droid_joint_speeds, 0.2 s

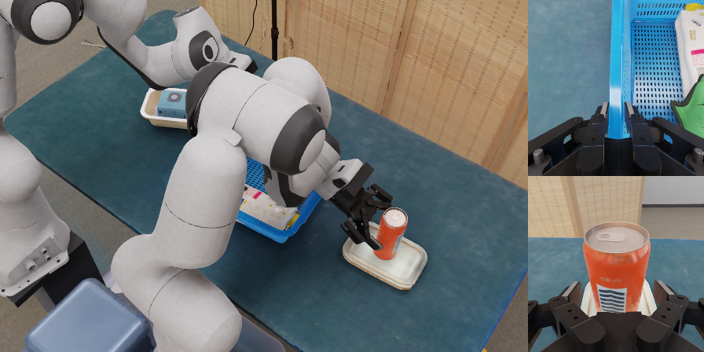R joints -5 25 8 -132 -81 112 110, 483 -422 96, 4 -89 -46, -100 -5 0, 85. L joints -2 21 -14 -126 -47 149 63, 550 39 111, 7 -48 -87, -99 -13 0, 19. Camera -243 -624 1204, 49 38 -79, 61 -79 0

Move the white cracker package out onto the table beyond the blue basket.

[0.01, -0.03, 0.02, -0.03, 0.03, -0.01, 0.00, 0.00, 0.00, 0.00, 0.01, 0.00, -0.01, 0.00, 0.00, 1.00]
